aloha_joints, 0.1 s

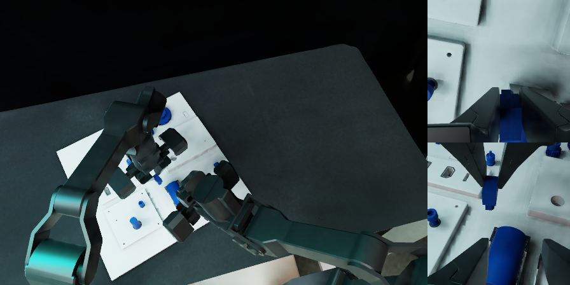R joints 45 83 35 14 9 5, 296 12 103, 69 48 -55, 57 -82 1, 30. L joints -26 120 100 -71 0 -55, 359 78 78, -1 0 -100, 50 -87 -1, 9. Camera 20 -1 807, 47 -10 -88, -23 -97 -2
[-0.448, 2.091, 1.741, -1.234, 0.000, -0.967, 0.10, 0.793, 1.451, 0.617, 0.242, 0.152, 0.096, 0.35]

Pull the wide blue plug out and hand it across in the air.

[-0.540, 2.081, 1.767, -1.266, 0.004, -1.131, 0.00, 0.793, 1.451, 0.617, 0.242, 0.152, 0.096, 0.35]
